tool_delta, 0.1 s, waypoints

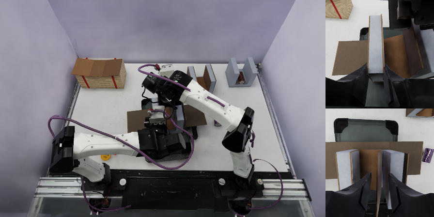R 17 698 484, 3 78 62, 99 -11 9, 34. L -42 735 407, -7 26 96, 100 -1 7, 27. Camera 949, -2 84 54, 100 2 0

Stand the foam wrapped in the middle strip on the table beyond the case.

R496509493503500502489 L500501500500500500493
